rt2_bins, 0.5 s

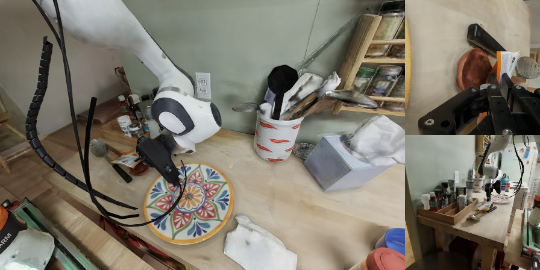R 350 -60 47, -28 78 -56, -2 58 81, 10. Camera 110 -494 448, 68 44 -59, 49 -87 -8

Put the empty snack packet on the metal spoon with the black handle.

0 107 170 156 133 112 108 254
